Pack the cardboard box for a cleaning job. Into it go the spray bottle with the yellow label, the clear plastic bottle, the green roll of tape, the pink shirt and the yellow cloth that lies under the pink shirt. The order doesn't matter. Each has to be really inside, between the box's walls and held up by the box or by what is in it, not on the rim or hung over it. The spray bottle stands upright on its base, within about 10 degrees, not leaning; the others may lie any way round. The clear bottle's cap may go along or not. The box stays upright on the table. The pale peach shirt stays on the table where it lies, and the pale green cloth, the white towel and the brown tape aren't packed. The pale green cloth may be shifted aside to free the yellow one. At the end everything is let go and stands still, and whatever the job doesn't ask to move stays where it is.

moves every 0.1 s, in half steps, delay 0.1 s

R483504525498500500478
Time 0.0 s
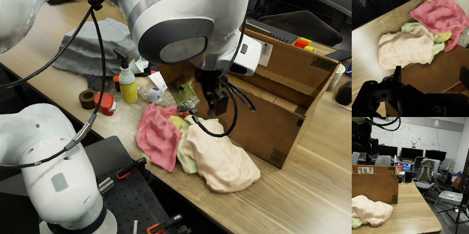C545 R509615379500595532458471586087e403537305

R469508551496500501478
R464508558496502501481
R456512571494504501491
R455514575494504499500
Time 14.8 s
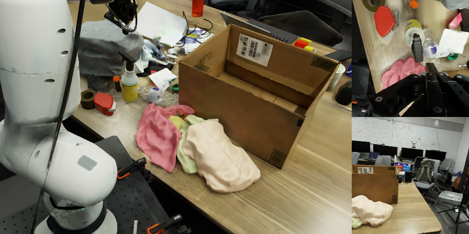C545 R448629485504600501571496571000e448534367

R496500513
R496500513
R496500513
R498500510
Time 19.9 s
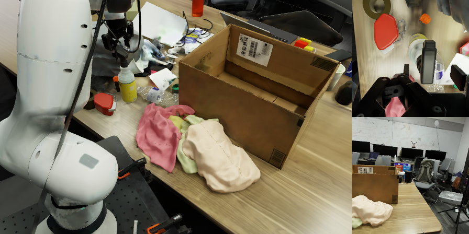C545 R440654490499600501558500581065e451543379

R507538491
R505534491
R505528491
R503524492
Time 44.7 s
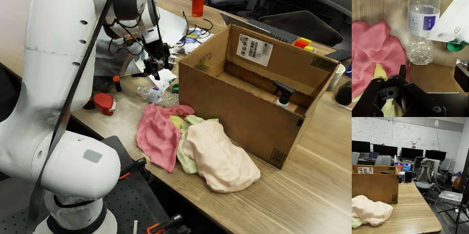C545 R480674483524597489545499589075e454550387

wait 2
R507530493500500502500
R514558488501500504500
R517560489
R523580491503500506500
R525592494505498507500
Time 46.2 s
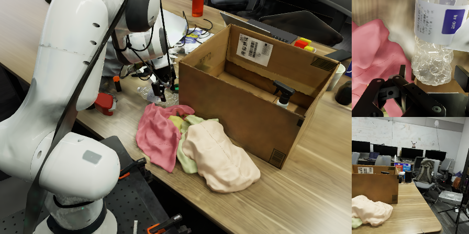C545 R485698477520597488545502589075e459560394

R509540517
R507538517
R507536517
R507538517
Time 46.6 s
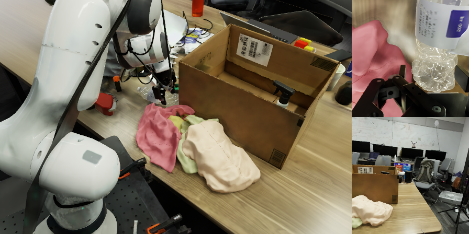C545 R485702476520597488545502589075e459562395

R507536517
R507530517
R505524518
R505520518
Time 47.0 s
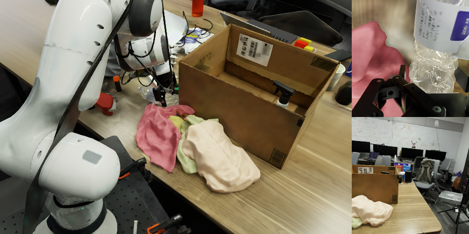C545 R485704476519597488545502589075e460563396

R505518518
R504516514
R503512510
R503508506
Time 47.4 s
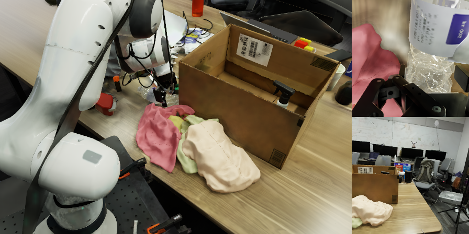C545 R486706478520597490545500589075e460565397

R500502502
hold
R500496498
R500496498
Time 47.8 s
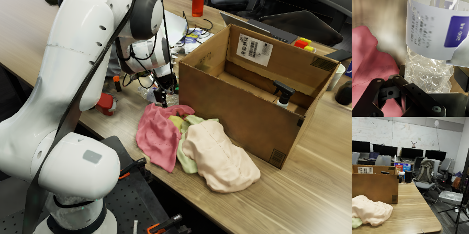C545 R486707479520597490545500589075e460566398

R499496496
R499496496
R499496496
R499496496
R499496496
R499496496
R499496496
R499496496
R499496496
R499496496
R499498496
R499498496
R499500494
R499500494
R499500496
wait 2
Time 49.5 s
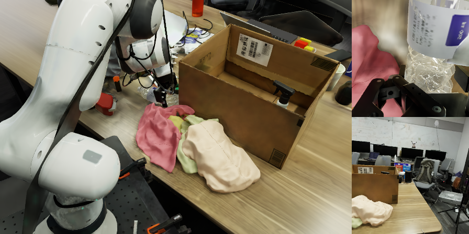C545 R486707479520597490545500589075e460565397

hold
R500500500500500500460
R500500500500500500460
R500500500500500500460
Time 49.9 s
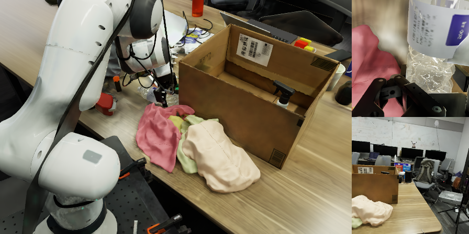C545 R486707479520597490545500589068e460565397

R500500500500500500460
R500502500500500500460
R500502500500500500460
hold
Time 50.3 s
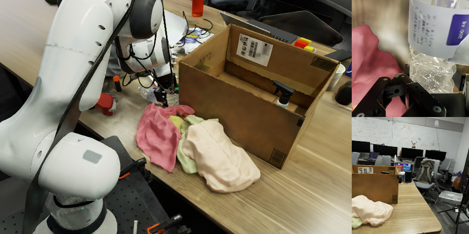C545 R486707479520597490545500589064e460565397

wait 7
R495498493500488500490
R490494485500478500490
R485482478500466500490
R480468473500462502490
R475428479500468502490
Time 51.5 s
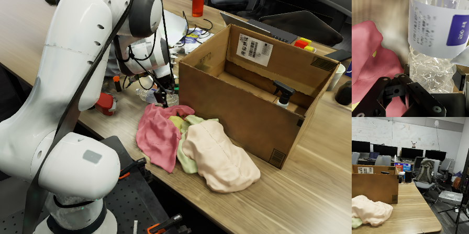C545 R485706477522597492537500593064e459563396

R470392488500478502490
R463356497500486502490
R460334500500492502490
R459326496
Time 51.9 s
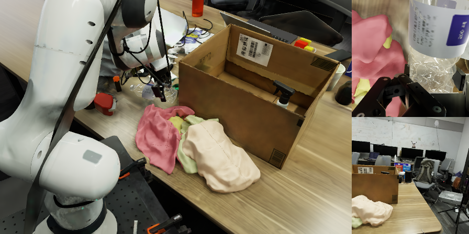C545 R482694477523597495528499596064e457555390

R463326493
R470328490500502502490
R478332489504506501490
R484334490506510501490
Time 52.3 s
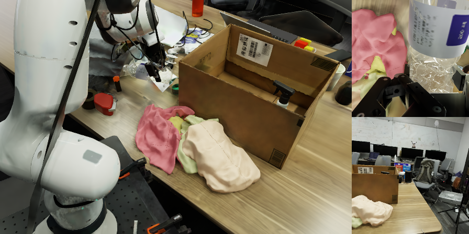C545 R478669478524597496528497596064e452543379

R488334490506510501490
R505336491506510501490
R517340493506512501490
R555362500506512501490
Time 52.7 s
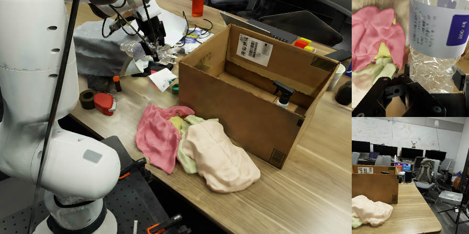C545 R479645476526596498534492594064e449535368

R588382507508512501490
R607424512506510501490
R609458514505508503490
R602480517505506503490
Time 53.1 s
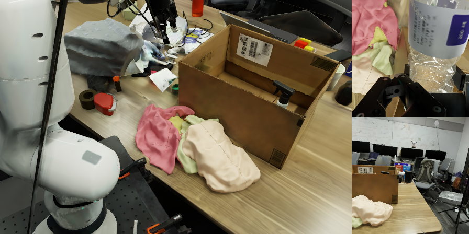C545 R491628475529596501541487590064e448532362

R570492522503502506490
R567496529505502505490
R572498534505502503490
R586500536507504503490
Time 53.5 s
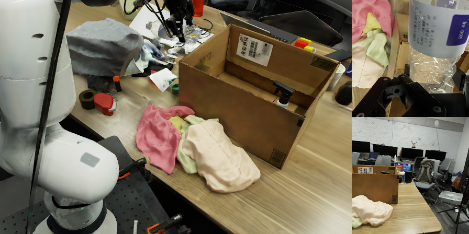C545 R504626474530595500545486588064e451533362

R574500536507502503490
R580502537507502503490
R584502538507502503490
R595500539508502503490
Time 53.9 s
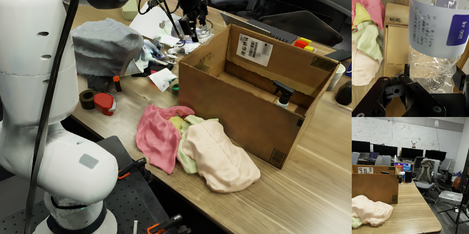C545 R516626474531595501548484586064e454534365

R578500537507500503490
R580502537508502503490
R584502536508502503490
R592502537508502503490
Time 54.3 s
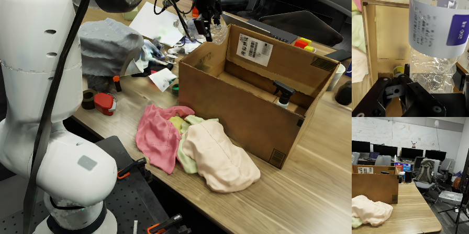C545 R528626475532595502551481584064e458537368

R578502535507500503490
R582502536506502501490
R586502538508502501490
R597502538508502501490
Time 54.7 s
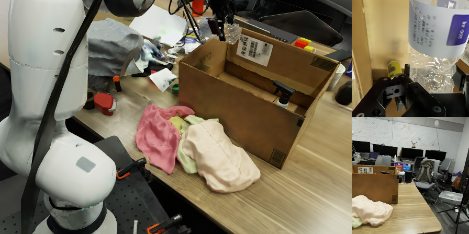C545 R539626476533594503553479582064e462540370

R582504534508502503490
R586504534508502503490
R590504535508502501490
R598504536508502501490
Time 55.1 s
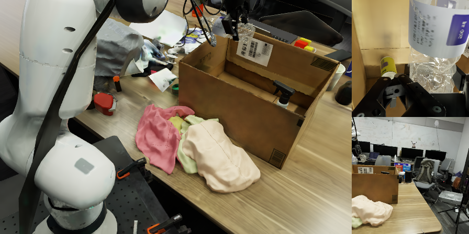C545 R551626477534594504556476579064e466543373

R582506536508500501490
R584518534508502501490
R586528536508502501490
R596534534508502501490
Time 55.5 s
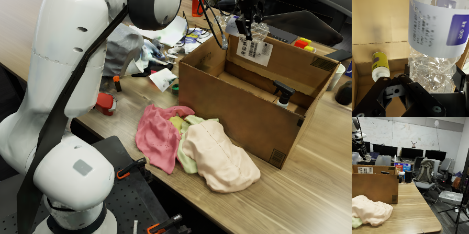C545 R563626477536593505559473576064e471548377

R580530533508500501490
R569550532506500501490
R559566532505498503490
R555582532505496503490
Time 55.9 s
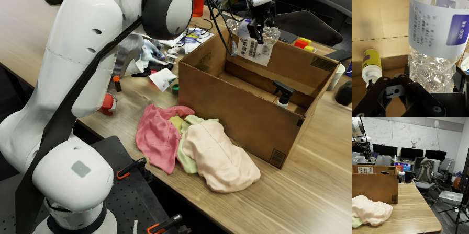C545 R573631478536593506561472574064e476555380

R545570530505496503490
R534576527504496501490
R524582525504496501490
R515592522504494501490
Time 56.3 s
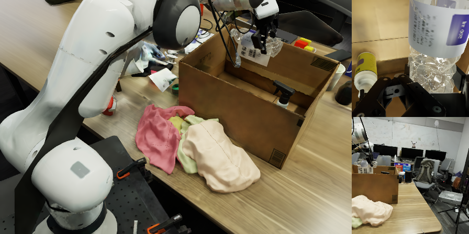C545 R578642479536593506561472574064e480562384

R513576520505496503490
R511582517505496503490
R508586513
R508594513
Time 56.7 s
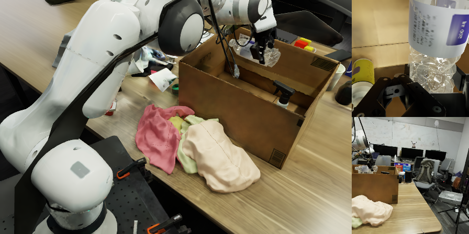C545 R579654481536593506560472575064e482567386

R506580511
R505586509
R503588510
R503598510
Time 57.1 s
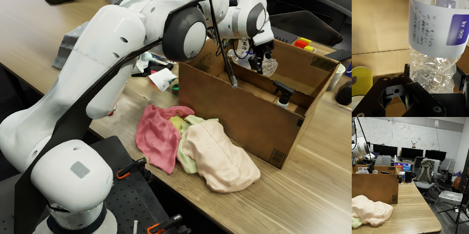C545 R579665481536593507559472576064e484572388

R503582510
R503586510
R506588511
R506596511
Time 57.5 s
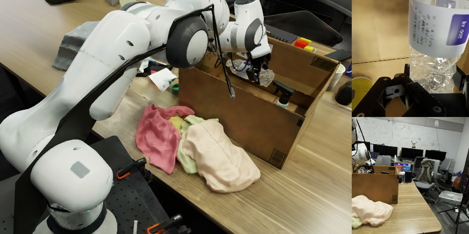C545 R579678480535593507559472576063e485577390

R506580513
R509578517
R509570519
R509564519
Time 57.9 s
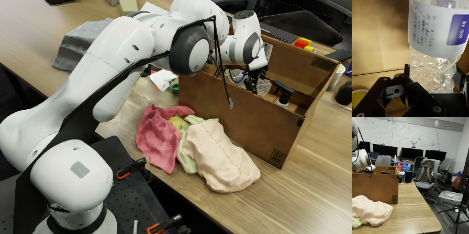C545 R579689480535593507559472576064e487583391

R509560517
R509552517
R509540517
R509532517
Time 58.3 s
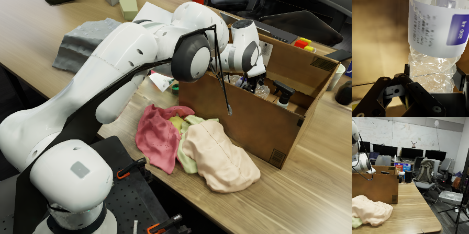C545 R579697480535593507559472576064e487588392

R507528517
R506528515
R506530515
R506532513
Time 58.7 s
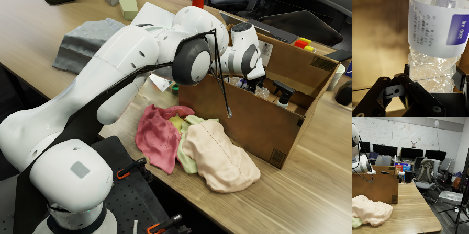C545 R579699480535593507559472576064e488591393

R506530513
R506526513
R506520513
R506514513
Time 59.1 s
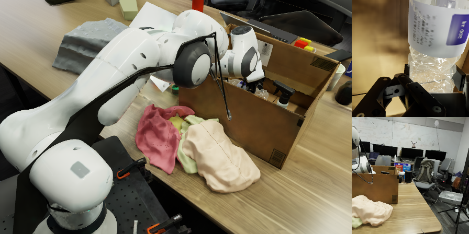C545 R579702480535593507559472576064e488593393

R504512514
R504510512
R503510510
R503510508
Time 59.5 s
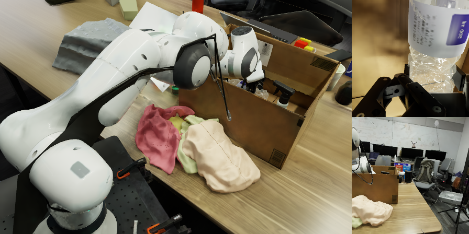C545 R579703481535593508559471575064e488594393

R503506504
hold
hold
hold
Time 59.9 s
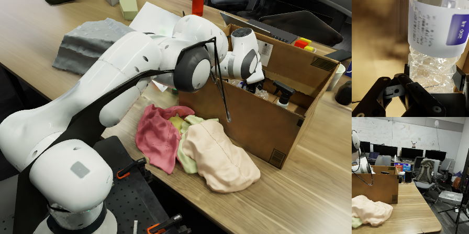C545 R580704482535593509560471575064e488597394

hold
hold
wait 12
R498498498500500500524
R498498498500500500524
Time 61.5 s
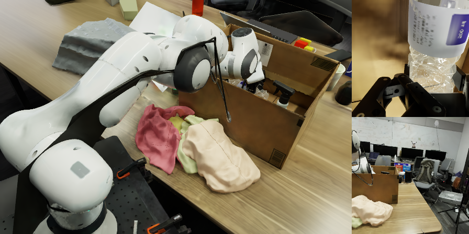C545 R580704482535593509560471575064e488597394

R498498498500500500524
R498498498500500500517
R498498500500500500508
hold
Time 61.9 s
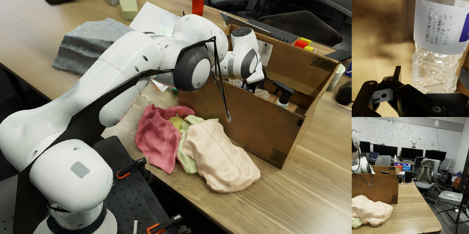C545 R580704482535593508560471575088e488596394

hold
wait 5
R502468500
R502434500
R500392498
